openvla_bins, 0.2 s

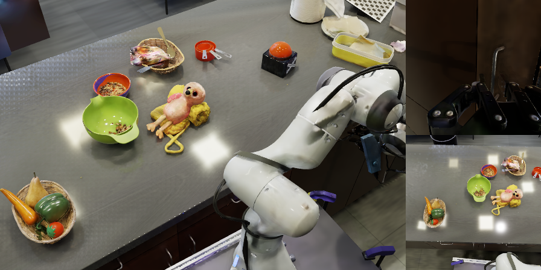R 568 3 1664, -45 -12 89, -31 -91 -28, 30. Camera 1118, 0 -68 -73

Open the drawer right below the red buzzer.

128 128 128 128 128 128 87
